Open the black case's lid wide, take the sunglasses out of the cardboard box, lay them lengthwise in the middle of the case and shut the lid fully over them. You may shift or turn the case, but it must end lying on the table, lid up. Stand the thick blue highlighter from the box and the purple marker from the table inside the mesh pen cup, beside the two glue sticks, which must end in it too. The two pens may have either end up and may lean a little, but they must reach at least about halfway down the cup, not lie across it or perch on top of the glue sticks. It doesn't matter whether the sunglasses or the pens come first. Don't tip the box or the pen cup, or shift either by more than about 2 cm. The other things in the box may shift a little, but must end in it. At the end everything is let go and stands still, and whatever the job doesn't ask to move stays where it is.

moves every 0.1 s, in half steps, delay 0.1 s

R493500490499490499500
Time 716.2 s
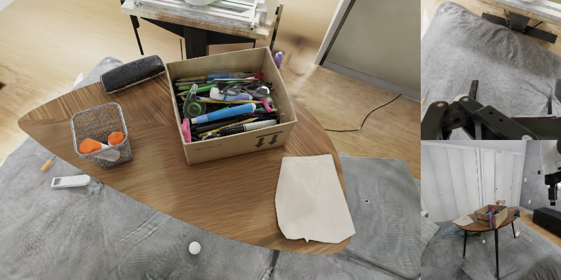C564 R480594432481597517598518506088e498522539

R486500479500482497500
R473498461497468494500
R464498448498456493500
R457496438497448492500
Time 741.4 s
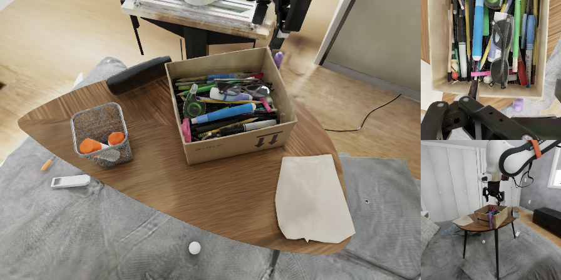C564 R524597350480594472475523594086e495512478

R479572472504506498460
R476590464506508497460
R482582464506506497466
R484578464504506498476
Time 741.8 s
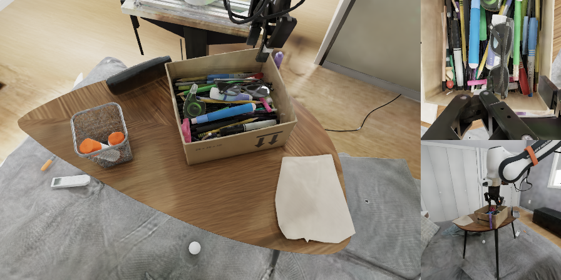C564 R521605348480594474477522595051e496513474

R487574467503504497485
R490568469501504499495
R489564471
R491546478
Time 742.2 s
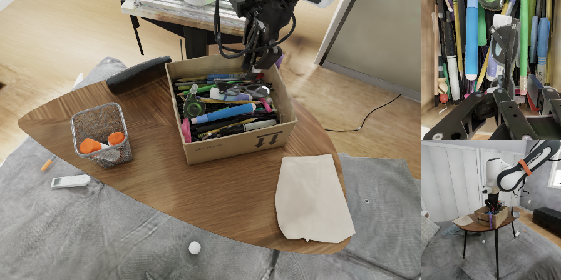C564 R519616344480595475478521595032e498515468

R494528483
R495512487
R497504489
R498502490
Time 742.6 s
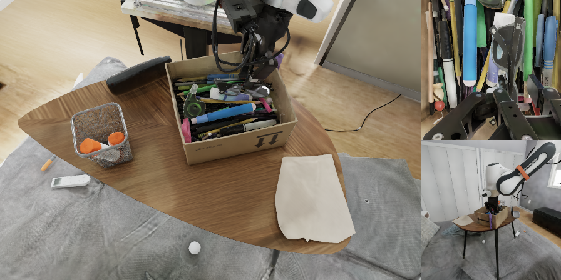C564 R518620343480595475479520596032e498516466

R498502490
R500504492500500500468
R503502491501500499468
R504502493501500499471
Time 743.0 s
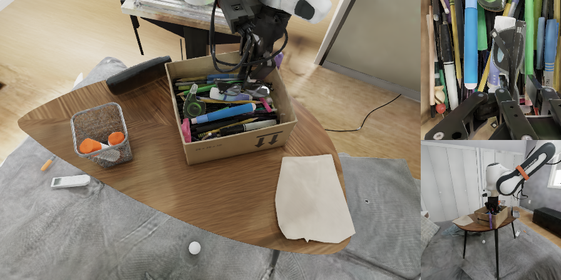C564 R517620342480595475479521596024e498516465

R504502496501500499481
R503502500501500499490
R503500503501500499493
R502500504501500499494
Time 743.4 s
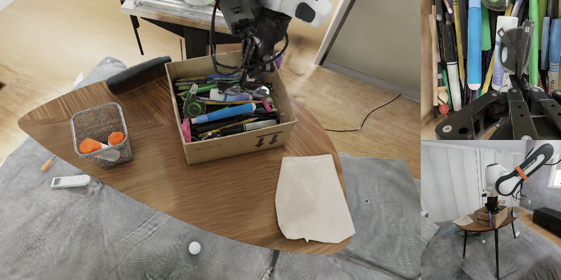C564 R518620341480595475479521596006e498517464

R502500504501500499494
R502500504
R502500504
R502500504
R502500504
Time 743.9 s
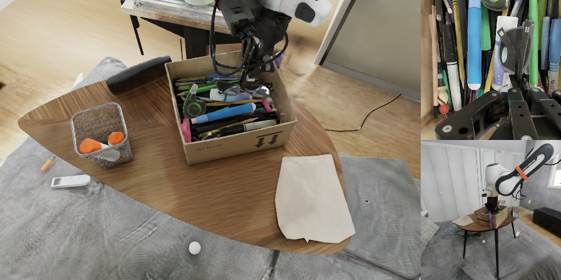C564 R518620341480595475480521596006e498517464

R497478503
R493458502
R487428502
R482402502
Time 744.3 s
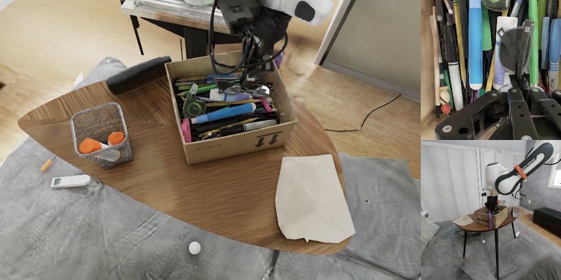C564 R518618341481595476481521596006e498517465

R454386509503494500494
R430380517503490497494
R408412526505486494494
R398448534507484493494
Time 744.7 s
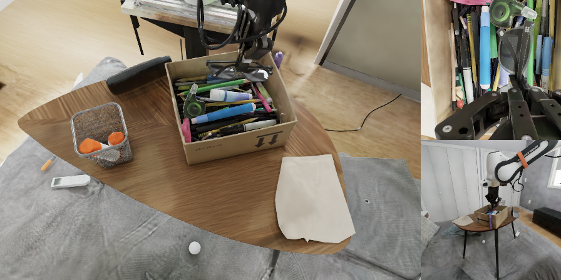C564 R512604340483595476479521596006e495514469

R397478541507482493494
R424498538505486494494
R427504541504484493494
R425502540504482493494
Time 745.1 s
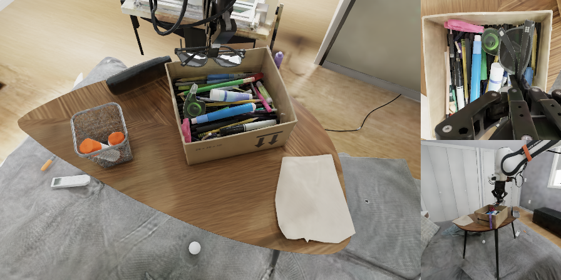C564 R498599343488597478474518595006e491512475

R414500540504480490494
R428496534501486493494
R424496535500486492494
R424496538500484492494
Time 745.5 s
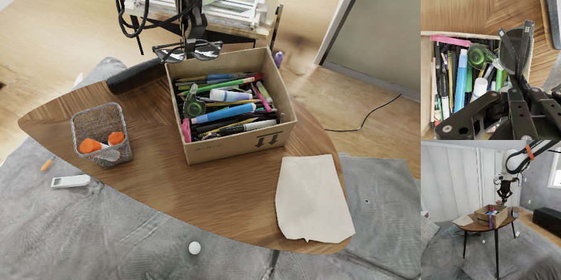C564 R487599347494598481468517593006e488512478

R415498541501482490494
R429498535501484493494
R428498537503484491494
R426500538504484490494
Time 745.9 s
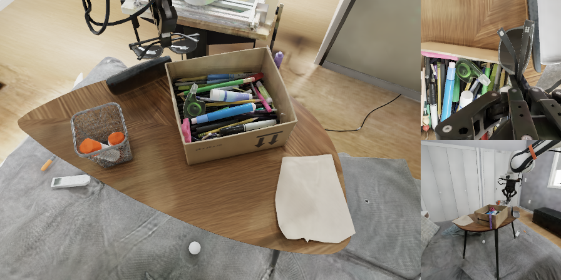C564 R475599351500598481463518591006e486511480

R417502543504482490494
R432500538504486493494
R436514536504488496494
R447524533503490497494
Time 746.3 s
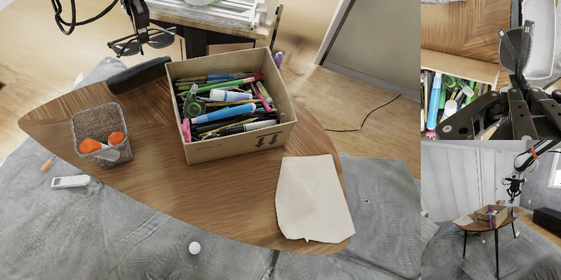C564 R464600354506598483458518589006e484511481

R453532530503492497494
R456534527503494497494
R461530521
R468528514
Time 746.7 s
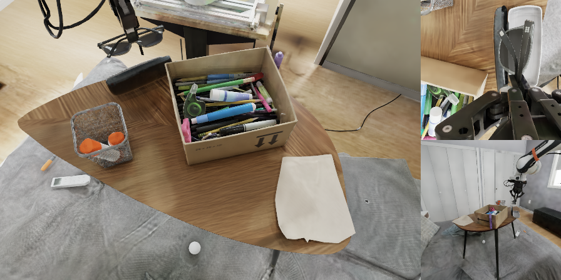C564 R458604358508599485456517588006e482511481

R472526510
R478524507
R478522507
R479520505
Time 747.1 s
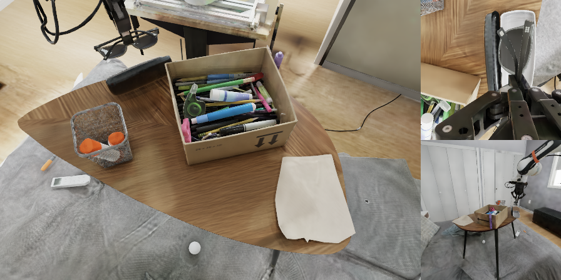C564 R455607359509599486455516588006e482511480

R478520507
R478520507
R482516505
R486512503
